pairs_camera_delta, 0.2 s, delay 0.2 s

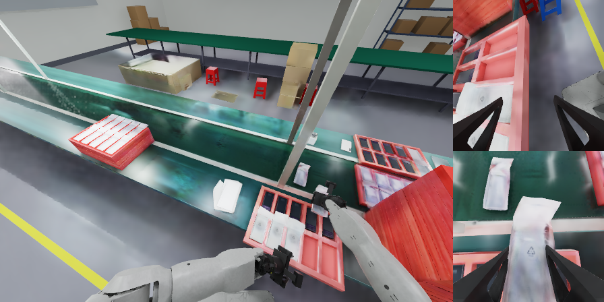R 518 267 844, 27 17 95, 90 30 -31, 60. L 280 517 685, 74 45 49, -37 89 -27, 88. Base. Camera 883, 0 -69 -72

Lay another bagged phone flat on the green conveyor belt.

R: position x=+36 y=-47 z=+60 rotation rx=+1.7 ry=+2.1 rz=+1.4 grip=-41 | L: position x=+0 y=+4 z=-3 rotation rx=-0.4 ry=+0.6 rz=+0.5 grip=+1 | base forward=+0 left=+0 turn_left=+0.0
